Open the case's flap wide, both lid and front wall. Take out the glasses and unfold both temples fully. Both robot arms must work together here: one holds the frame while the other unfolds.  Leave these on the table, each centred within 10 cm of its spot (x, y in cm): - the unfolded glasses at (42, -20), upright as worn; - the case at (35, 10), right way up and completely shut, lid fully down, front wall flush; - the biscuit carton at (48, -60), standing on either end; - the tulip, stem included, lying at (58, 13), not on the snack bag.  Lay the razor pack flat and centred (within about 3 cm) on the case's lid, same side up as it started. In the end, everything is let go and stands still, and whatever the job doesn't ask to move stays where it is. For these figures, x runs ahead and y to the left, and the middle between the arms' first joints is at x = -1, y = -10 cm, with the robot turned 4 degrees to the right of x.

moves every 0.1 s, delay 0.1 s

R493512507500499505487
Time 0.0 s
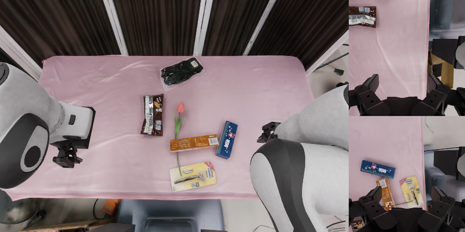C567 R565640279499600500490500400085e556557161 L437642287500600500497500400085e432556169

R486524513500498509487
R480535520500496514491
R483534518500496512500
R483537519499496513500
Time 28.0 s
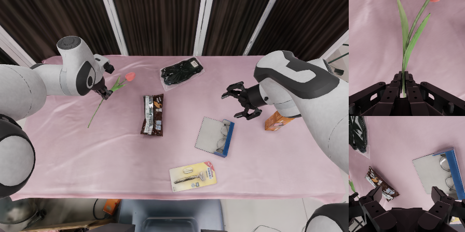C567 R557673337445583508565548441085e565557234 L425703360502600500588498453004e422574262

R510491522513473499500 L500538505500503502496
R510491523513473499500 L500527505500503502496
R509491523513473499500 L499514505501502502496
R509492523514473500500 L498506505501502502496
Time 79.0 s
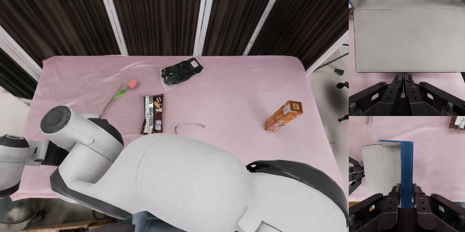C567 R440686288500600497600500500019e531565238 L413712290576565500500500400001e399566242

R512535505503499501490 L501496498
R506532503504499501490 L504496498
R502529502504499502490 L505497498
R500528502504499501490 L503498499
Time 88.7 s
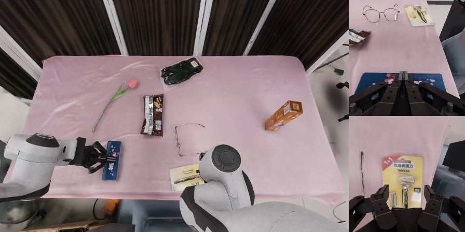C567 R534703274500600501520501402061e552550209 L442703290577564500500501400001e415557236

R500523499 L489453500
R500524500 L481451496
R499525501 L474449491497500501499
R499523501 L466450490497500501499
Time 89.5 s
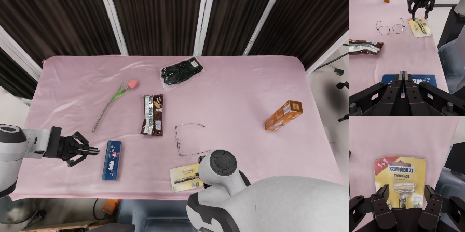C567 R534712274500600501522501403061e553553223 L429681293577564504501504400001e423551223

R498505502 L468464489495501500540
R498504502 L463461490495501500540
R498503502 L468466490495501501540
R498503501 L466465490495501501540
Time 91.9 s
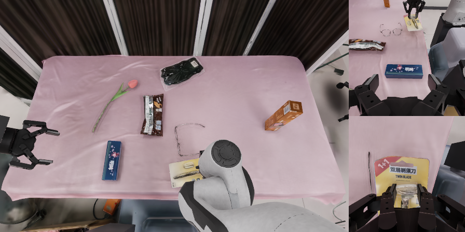C567 R533698277500600501520501402035e552549204 L408660290576565500500499400085e424550217

R503484489 L501502501
R503485489 L501502501
R503485490 L501502501
R503488490 L501502501
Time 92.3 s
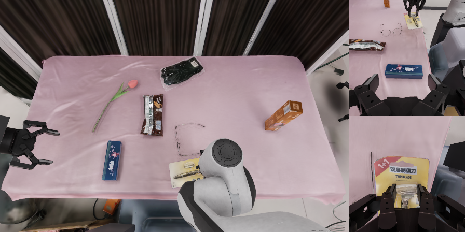C567 R533695277500600502520501402035e552549199 L408660290576565500500499400085e424550217

R503491490
R503494490
R503496489
R502496491
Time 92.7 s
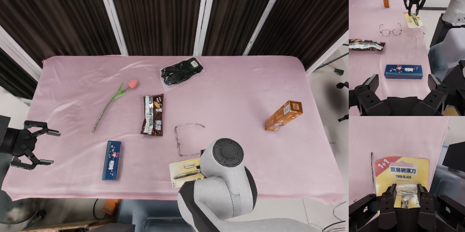C567 R533693276500600501520501402035e552549196 L409661290577564499500499400085e424550217

R501497494
R501497498
R500499500
hold
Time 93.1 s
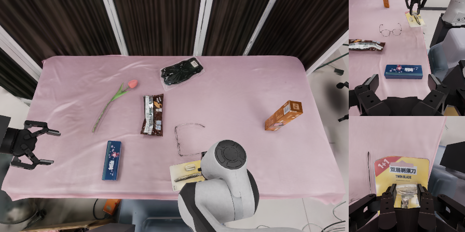C567 R534692274500600500521500402035e552549193 L409661290577564499500499400085e424550217

hold
hold
hold
hold
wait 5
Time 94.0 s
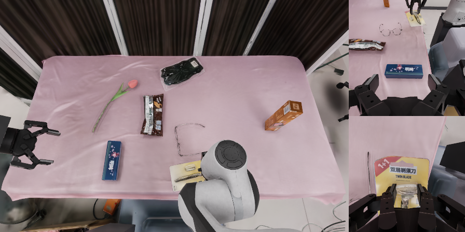C567 R534692274500600500521500402035e552549193 L408661290576565500500499400085e424550217

hold
R499500502
R500499502
R500499502
hold
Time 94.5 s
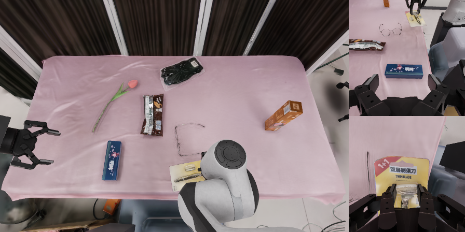C567 R534692274500600500521500402035e552549194 L408661290576565500500499400085e424550217

hold
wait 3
R486500504500494500490
R471500508500488500490
R463501510500484500490
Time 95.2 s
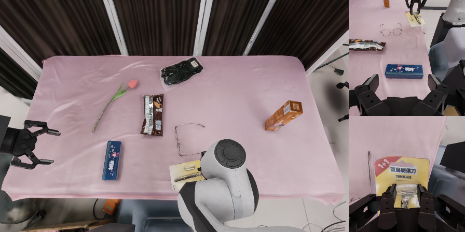C567 R532692275500600500524500403035e552549195 L408661290576565500500500400085e424550217

R455502512500481500490
R452503512500480499490
R456503512500481499490
R454503513500480499490
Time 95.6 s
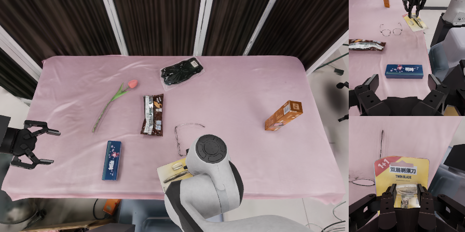C567 R519692278499600501541501409035e551549200 L408661290576565500500500400085e424550217

R454503513499480499490
R456503513499481499490
R455503512499480499490
R454503512499479499490
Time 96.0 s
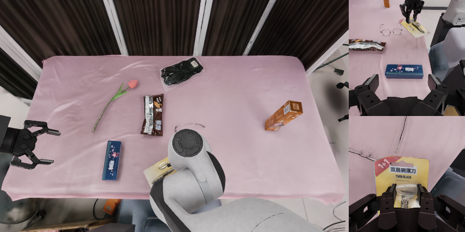C567 R506692282499600501556502417035e549550208 L408661290576565500500500400085e424550217

R457503511499480499490
R455502511498480498490
R454502511498480498490
R456501510498481498490
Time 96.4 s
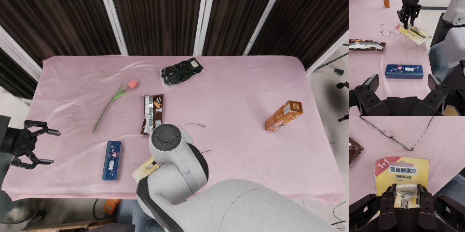C567 R494692286499600501571502429035e546552216 L408661290576565500500500400085e424550217

R454501511499480498490
R453502511499479498490
R456502511499480498490
R455501511499480498490
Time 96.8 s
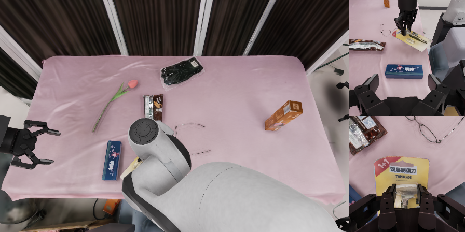C567 R481692289498600501583502444035e543555224 L408661290576565500500500400085e424550217

R454501512499480498490
R456501512499481498490
R454501512499480498490
R452501513499479498490
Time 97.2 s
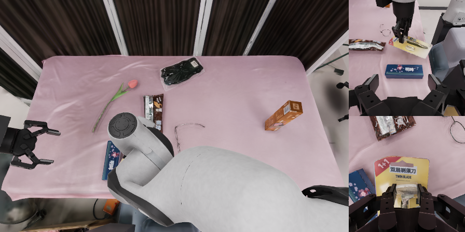C567 R468692292498600501591502459035e539558231 L408661290576565500500500400085e424550217

R455500512499481498490
R453500513499480498490
R452500513500480498490
R455500513500481498490
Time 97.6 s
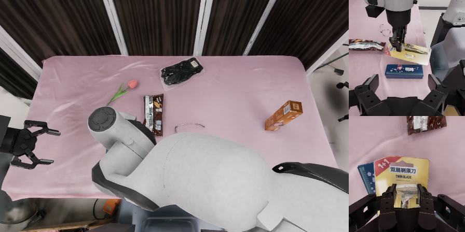C567 R456693296498600500597501477035e535564238 L408661290576565500500500400085e424550217

R454504512500480498490
R454509513500480498490
R465523510500485498490
R476535507500491499490
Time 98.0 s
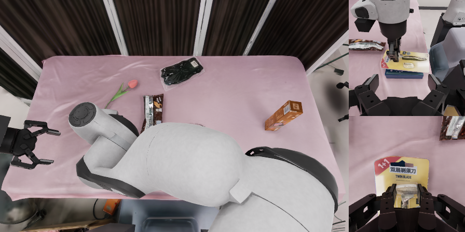C567 R444695298499600500600501494035e530570244 L408661290576565500500500400085e424550217

R488533505500495498490
R494526505501497499490
R494513506502497500490
R493504505503498501490
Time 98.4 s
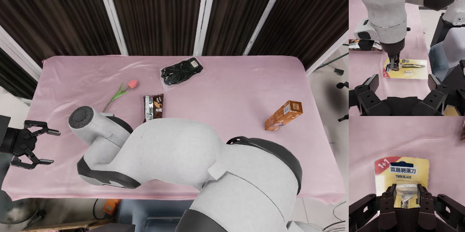C567 R442705298500600497600500497035e527576249 L408661290576565500500500400085e424550217

R495500505503498500490
R495500504503498500490
R495500504503498500490
R496500504503498500490
R496501504503498500520
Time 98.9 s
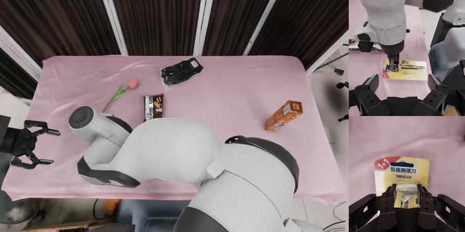C567 R442705299500600497600500497035e526577250 L408661290576565500500500400085e424550217

R496501504503498500520
R496502503502499500520
R497501502501500500514
R497479501501501500505
